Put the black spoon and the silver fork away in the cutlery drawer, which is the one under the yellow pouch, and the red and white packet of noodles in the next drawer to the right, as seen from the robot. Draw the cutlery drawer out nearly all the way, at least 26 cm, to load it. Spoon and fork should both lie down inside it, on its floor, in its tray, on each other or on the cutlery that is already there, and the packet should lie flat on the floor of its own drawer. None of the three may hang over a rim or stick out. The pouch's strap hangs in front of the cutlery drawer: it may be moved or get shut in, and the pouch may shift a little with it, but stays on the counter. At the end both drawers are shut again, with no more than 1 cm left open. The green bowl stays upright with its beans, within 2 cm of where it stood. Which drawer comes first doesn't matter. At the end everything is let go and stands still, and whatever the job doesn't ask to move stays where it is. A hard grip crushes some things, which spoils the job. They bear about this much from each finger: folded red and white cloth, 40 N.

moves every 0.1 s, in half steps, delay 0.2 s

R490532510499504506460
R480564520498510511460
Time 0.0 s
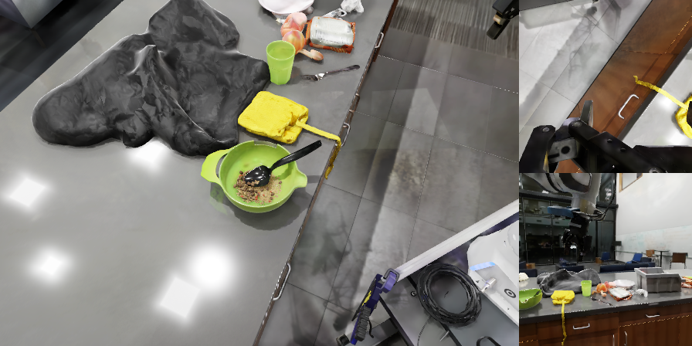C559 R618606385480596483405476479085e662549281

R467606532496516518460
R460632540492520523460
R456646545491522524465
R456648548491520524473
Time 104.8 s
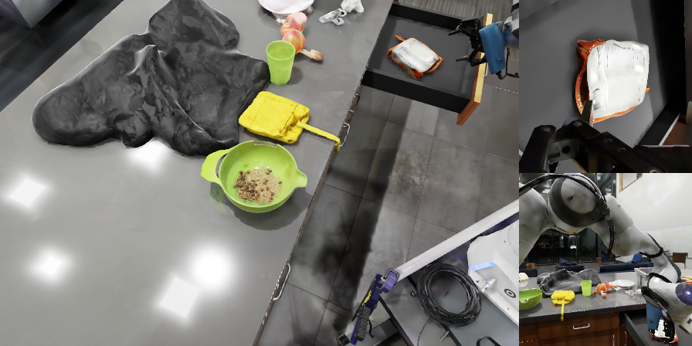C559 R662688485452569554454428552084e656568369

hold
hold
hold
hold
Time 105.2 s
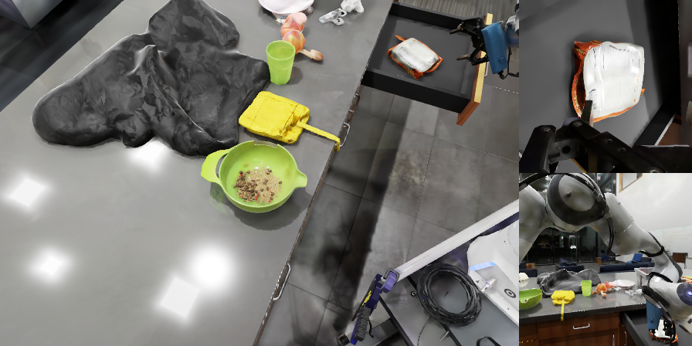C559 R662687485451568554454427551084e657568368

R502502503
R502502503
R502502503
R502502503
R502502503
R502502503
R502502503
R502502503
R502502503
R502502503
R502502503
R534506485504496499460
R568510467510492500460
R606514444516484501460
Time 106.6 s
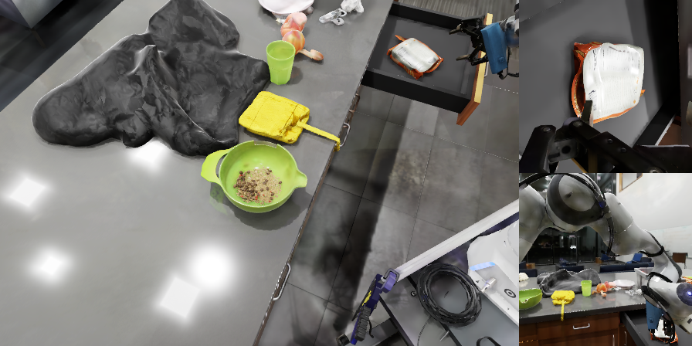C559 R662687485451568554454427551081e658568368

R629516425520480503460
R640516417522478503469
R639518415522476503478
R627532419521474505487
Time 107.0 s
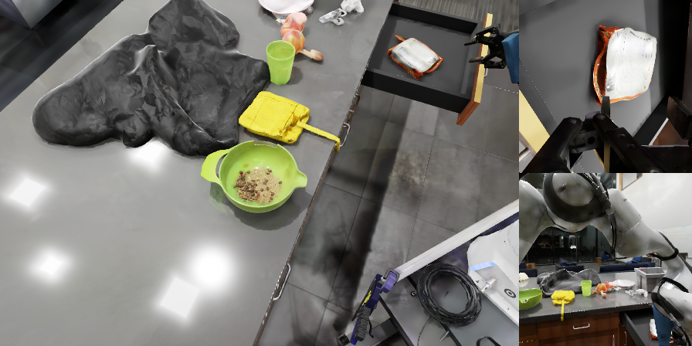C559 R680689476448564556450424541046e665568366

R617548423521474505495
R578592450517478510500
R544632472515482514500
R509654496512486516500
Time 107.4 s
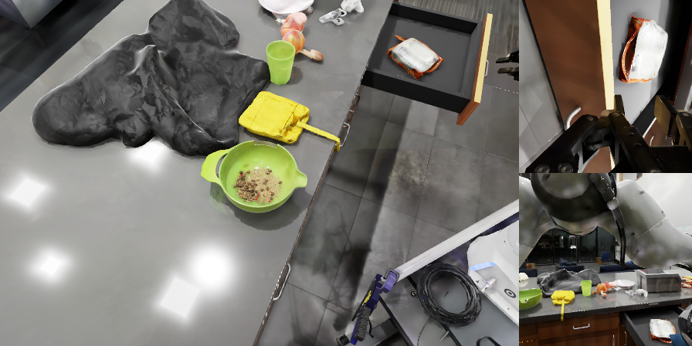C559 R701693464442556558449418528032e677574366

R488660514510490517500
R476630528509492516500
R471598534508494514500
R472558536507496510500
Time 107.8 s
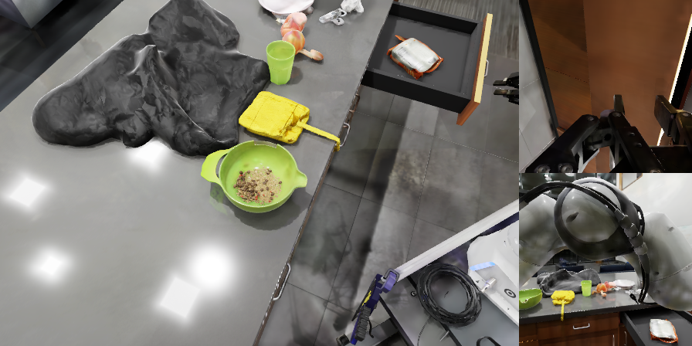C559 R701715461435550558454414522032e686587371

R472528533506498508500
R471508529505498504500
R473500525
R469500523
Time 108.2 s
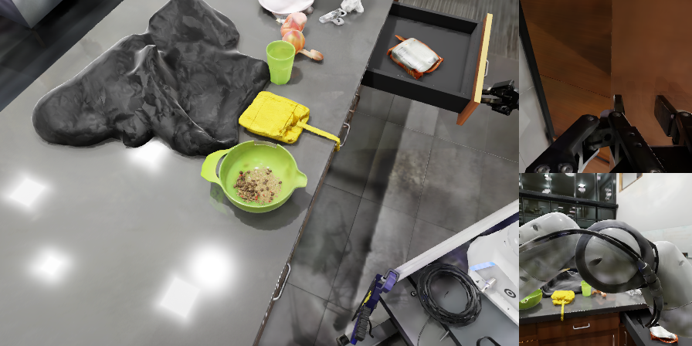C559 R696722464433546558457412520032e688596375

R465502521
R449504528
R432504533
R397506546
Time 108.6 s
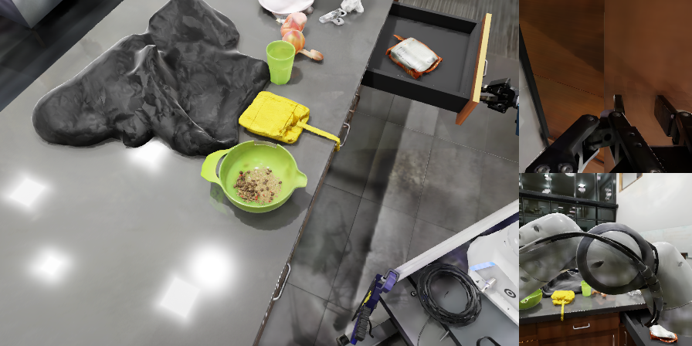C559 R694722467433545559458411519032e687597375

R369506555
R342504562
R327504566
R322502565
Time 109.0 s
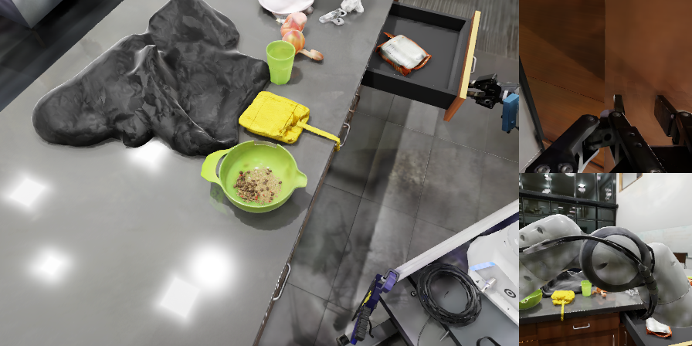C559 R681722474433544560458411519032e682597378

R323500563
R331500560
R336500561
R342500565
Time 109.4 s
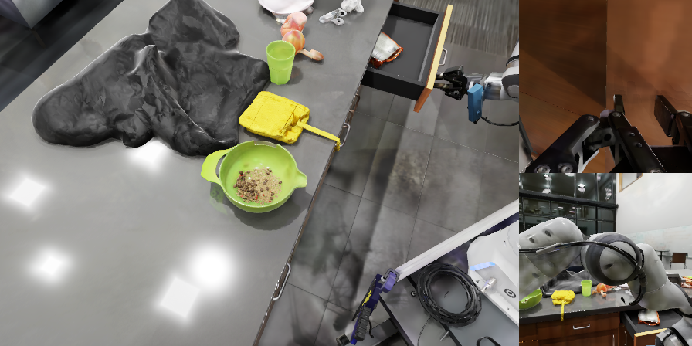C559 R656722485433544559458411519032e672597382

R343502566
R347506568
R348510570
R366512564
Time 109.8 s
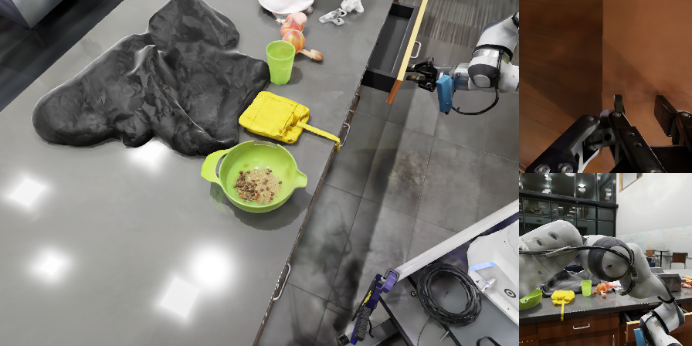C559 R633721493433545559457412518032e662598385

R382514560
R407516549
R428516543
R446516535
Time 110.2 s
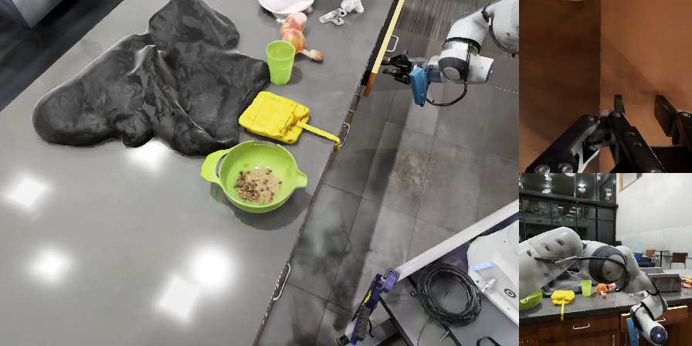C559 R614720501432545558457412517032e654602388

R458516531
R466514528
R469514525
R469512523
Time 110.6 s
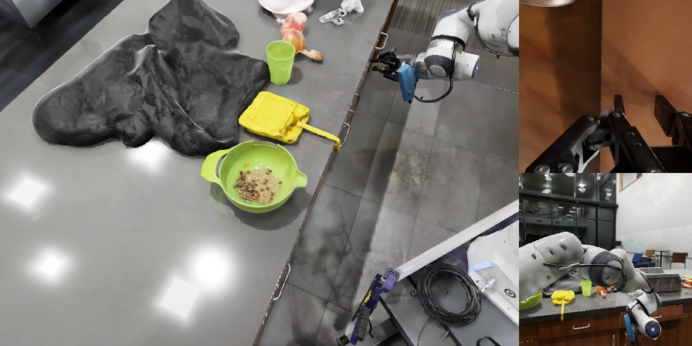C559 R608721504432545558457412517032e650605389

R470512520
R469512518
R466512518
R472512516
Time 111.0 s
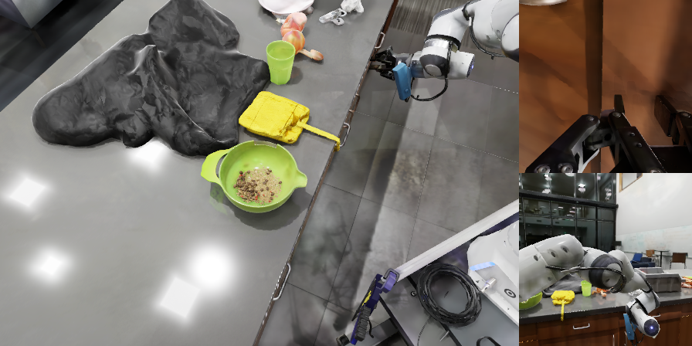C559 R605721506432545558457411517032e649607389

R478512514
R477510512
R476508511
R474508509
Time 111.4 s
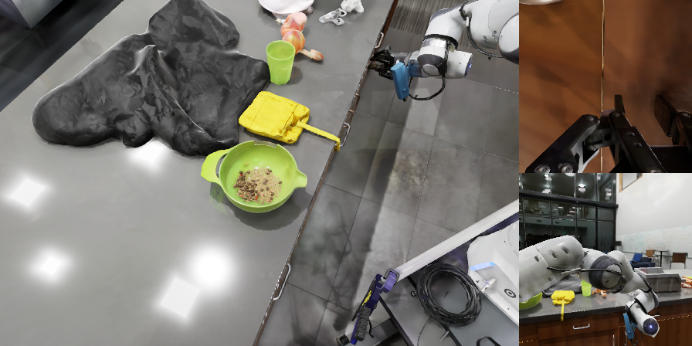C559 R605722506432545558457412518032e648608389

R474508509
R476506508
R475506506
R475506506
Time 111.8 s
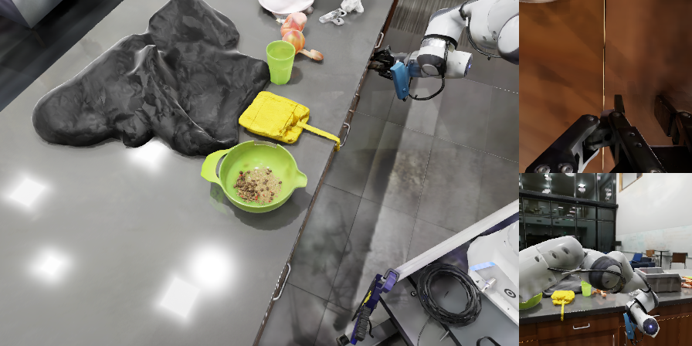C559 R605722507433546559457412519032e648608390

R475504506
R474504505
R474502505
R474502505
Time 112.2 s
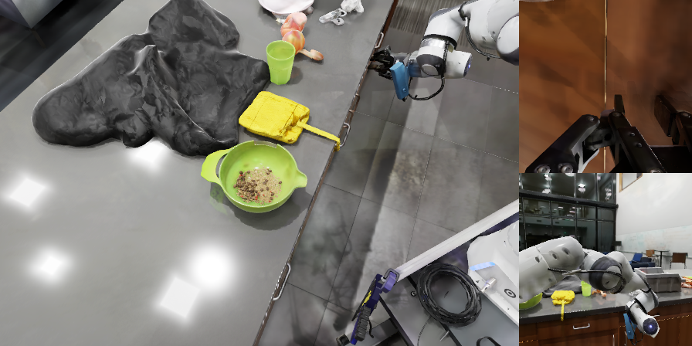C559 R605722507433546559456412519032e648609390

R472500503
R472500503
R501486484
R532472466
R572452442
R611434418
R631426408
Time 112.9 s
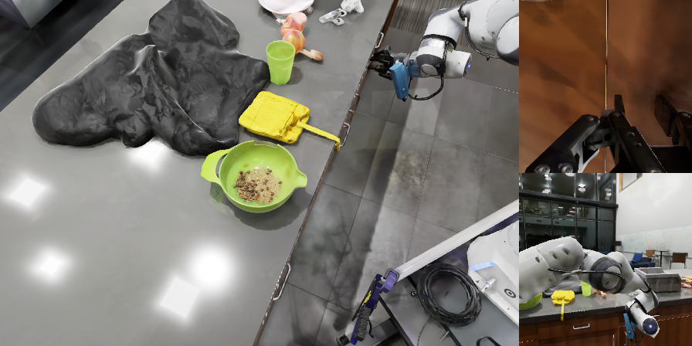C559 R606722506433546559457412520032e649607389

R634426401
R593442414
R553460426500494500500
R520476440499492498500
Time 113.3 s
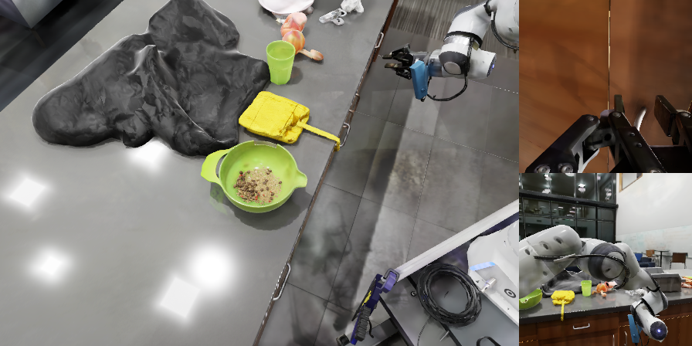C559 R623714500434545561458411520032e655598386

R509486451499492498500
R509488458499492498500
R513488463500494497500
R515490467
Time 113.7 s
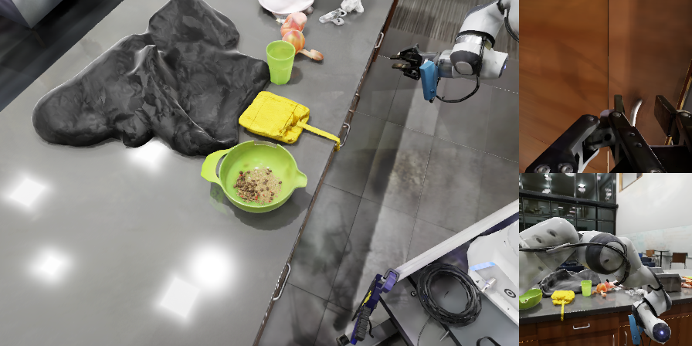C559 R623713497433545559458411520032e658593384

R514494472
R509500478
R504506485
R500508493
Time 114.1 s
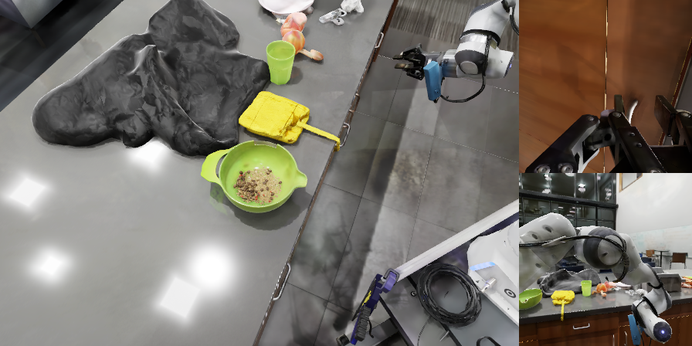C559 R626710494433545559457412518032e658590383

R497508500
R496504505
R499502508
R499502508
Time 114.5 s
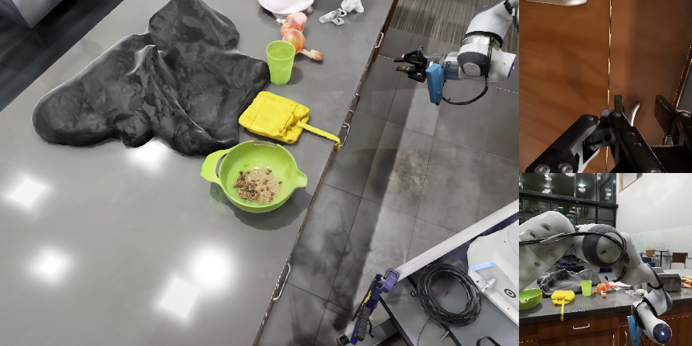C559 R626711492432545558457412519032e659589383

R499502508
R499502508
R499502508
R499502508
R498504507
R498506504
R500508503
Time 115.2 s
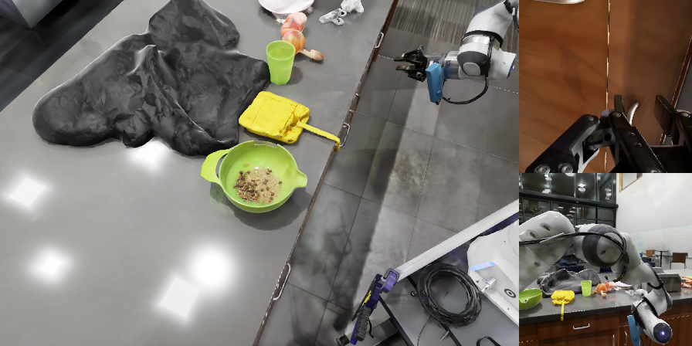C559 R626710493432545558457412518032e659590383

R500508503
R501506502
R501504502
hold
